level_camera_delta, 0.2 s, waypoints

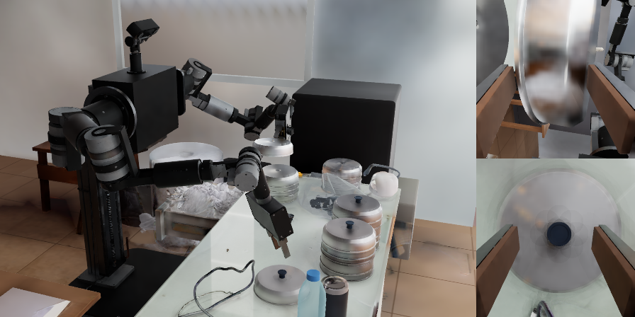R 116 725 1279, 30 94 15, 43 0 -90, 44. L 148 654 1987, -26 26 -93, -7 -97 -25, 42. Camera 852, 0 34 94, 100 0 0

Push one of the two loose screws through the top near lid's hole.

R500500500500500500501 L506508501503500499458
